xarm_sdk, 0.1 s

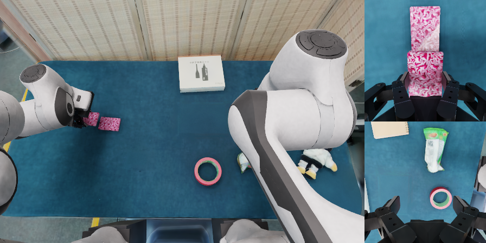R 328 -252 302, -2 0 -100, -100 -2 2, 85. L 484 344 71, 2 0 -100, -99 16 -2, 52. Camera 127 -46 882, 36 0 -93, -5 -100 -2
right.set_servo_cartesian([327.6, -251.5, 302.3, 178.7, 0.0, -89.1])
right.set_gripper_position(849)
left.set_servo_cartesian([484.5, 343.8, 70.7, -178.8, 0.5, -99.1])
left.set_gripper_position(523)

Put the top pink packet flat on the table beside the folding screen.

left.set_servo_cartesian([490.9, 380.5, 57.7, -180.1, 0.1, -98.9])
left.set_gripper_position(124)
